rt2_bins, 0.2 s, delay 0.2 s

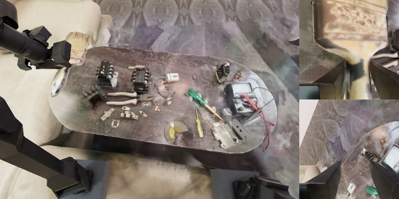R 353 -309 309, 77 1 -64, -54 -51 -67, 39. L 366 374 173, 24 -28 -93, 3 -95 30, 30. Camera 51 45 590, 43 3 -90, 6 -100 0

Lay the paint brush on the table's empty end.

0 128 128 128 128 128 128 139 126 130 128 127 128 129 211
